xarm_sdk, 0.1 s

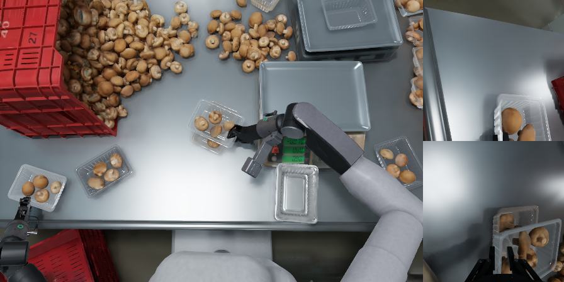R 435 -36 78, 8 58 -81, 35 74 57, 18. L 231 634 34, 59 34 -73, 80 -24 55, 7. Camera 154 3 1037, 27 3 -96, 1 -100 -3
right.set_servo_cartesian([434.9, -36.0, 78.4, 144.8, -8.1, 160.5])
right.set_gripper_position(212)
left.set_servo_cartesian([231.1, 633.8, 34.0, 143.2, -24.4, 90.7])
left.set_gripper_position(88)

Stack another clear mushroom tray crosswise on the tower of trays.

right.set_servo_cartesian([434.8, -36.5, 78.7, 144.9, -8.1, 160.4])
right.set_gripper_position(239)
left.set_servo_cartesian([231.4, 634.6, 34.2, 143.2, -24.6, 90.7])
left.set_gripper_position(58)
